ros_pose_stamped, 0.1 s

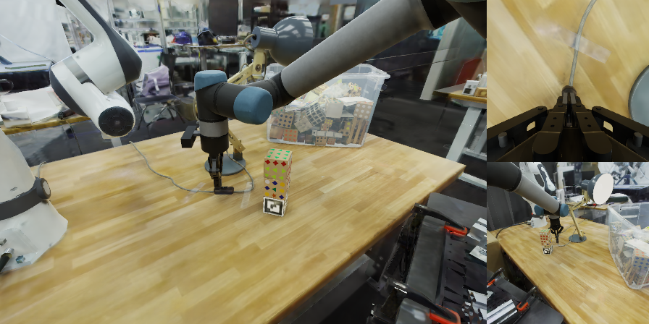R 765 61 44, 1 0 -100, 58 -82 0, 1. Camera 368 486 431, 51 -71 -49, -82 -57 -2
pose: {position: {x: 0.7650, y: 0.0610, z: 0.0438}, orientation: {x: 0.953, y: 0.302, z: 0.005, w: 0.000}}
gripper: {position: 0.0012}

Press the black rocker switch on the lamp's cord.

pose: {position: {x: 0.7638, y: 0.0606, z: 0.0556}, orientation: {x: 0.953, y: 0.302, z: 0.003, w: -0.001}}
gripper: {position: 0.0003}
